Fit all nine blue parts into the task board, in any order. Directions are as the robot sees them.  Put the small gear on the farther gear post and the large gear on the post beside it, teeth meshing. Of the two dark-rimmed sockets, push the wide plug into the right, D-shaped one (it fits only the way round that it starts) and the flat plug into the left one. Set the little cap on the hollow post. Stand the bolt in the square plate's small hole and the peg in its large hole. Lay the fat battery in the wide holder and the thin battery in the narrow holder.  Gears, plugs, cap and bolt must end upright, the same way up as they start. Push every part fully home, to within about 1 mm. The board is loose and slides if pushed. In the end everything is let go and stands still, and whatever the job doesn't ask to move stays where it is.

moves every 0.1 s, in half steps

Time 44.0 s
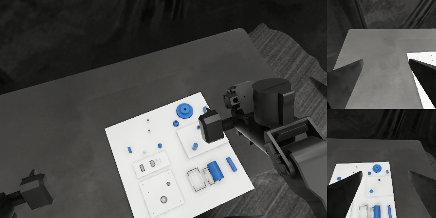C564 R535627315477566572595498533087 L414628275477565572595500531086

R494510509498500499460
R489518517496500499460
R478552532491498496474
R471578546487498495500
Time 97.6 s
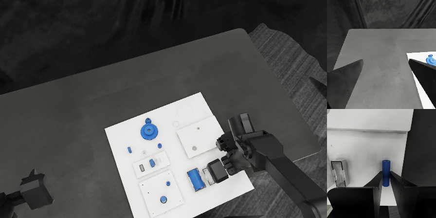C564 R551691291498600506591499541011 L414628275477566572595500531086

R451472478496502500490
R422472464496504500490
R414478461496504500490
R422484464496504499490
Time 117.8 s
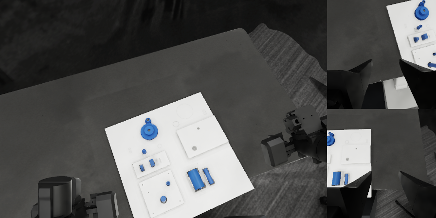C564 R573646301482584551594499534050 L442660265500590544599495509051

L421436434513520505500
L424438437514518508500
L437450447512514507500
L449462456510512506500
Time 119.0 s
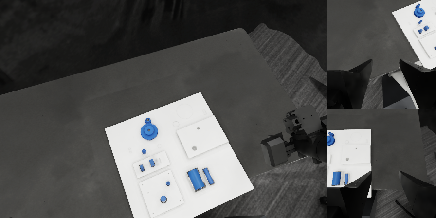C564 R573646301482584551594499534050 L425648251503585553600500495051

hold
hold
hold
hold
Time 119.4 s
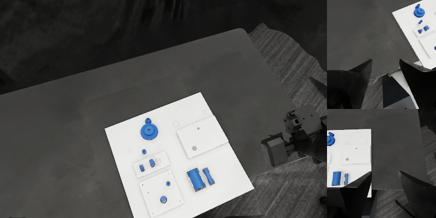C564 R573646301482584551594499534050 L425648251503585553600500495051

hold
hold
hold
hold
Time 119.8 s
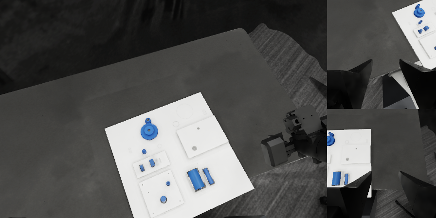C564 R573646301482584551594499534050 L425648251503585553600500495051

done
